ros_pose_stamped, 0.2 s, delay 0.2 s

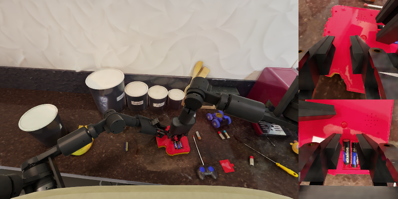R 522 -136 59, 22 3 -98, 15 -99 1, 22. L 575 -88 47, 24 -73 -64, -95 -31 0, 22. Base. Camera 115 1 710, 73 0 -68, 0 -100 0
right_pose: {position: {x: 0.5219, y: -0.1355, z: 0.0586}, orientation: {x: -0.991, y: -0.073, z: -0.109, w: 0.005}}
right_gripper: {position: 0.0222}
left_pose: {position: {x: 0.5748, y: -0.0878, z: 0.0474}, orientation: {x: 0.734, y: -0.531, z: 0.343, w: 0.249}}
left_gripper: {position: 0.0216}
base: {forward: 0.0000, left: 0.0000, turn_left: 0.000}

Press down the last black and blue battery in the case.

right_pose: {position: {x: 0.5289, y: -0.1365, z: 0.0589}, orientation: {x: -0.997, y: -0.074, z: -0.026, w: -0.001}}
right_gripper: {position: 0.0233}
left_pose: {position: {x: 0.5741, y: -0.0870, z: 0.0496}, orientation: {x: 0.736, y: -0.536, z: 0.335, w: 0.242}}
left_gripper: {position: 0.0210}
